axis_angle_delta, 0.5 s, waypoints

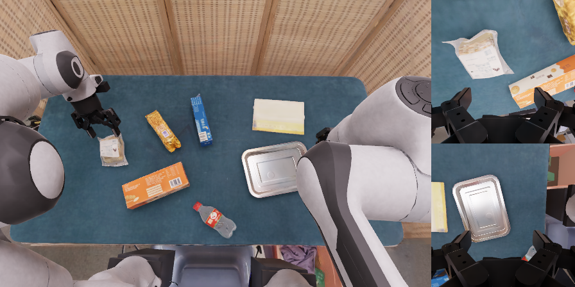R 329 -245 315, 0 -2 -100, -100 -2 0, 85. L 444 391 145, -46 -19 -87, 4 -98 19, 85. Camera 163 -7 873, 36 3 -93, 8 -100 0

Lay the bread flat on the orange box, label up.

left position: 3.1 3.1 -2.3; rotation: 0.77 0.29 0.57 13.9
